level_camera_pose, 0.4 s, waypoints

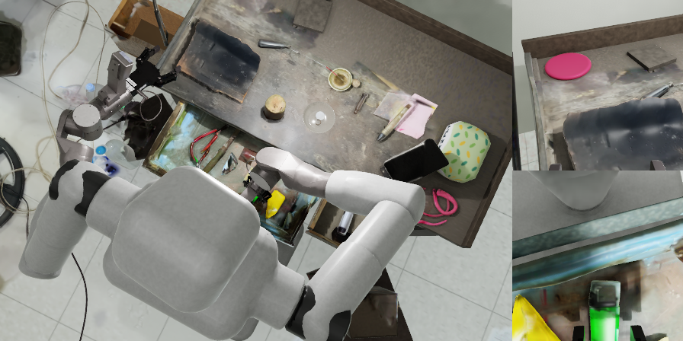R 2 1317 131, -13 98 -14, -73 0 69, 36. L -228 1096 457, 66 29 70, 72 2 -69, 70. Camera 1259, 0 99 15, 100 0 0
R500829283487598486427500569036 L443774364566529570572502431070

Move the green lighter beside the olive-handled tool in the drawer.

R501835283487598486427500568037
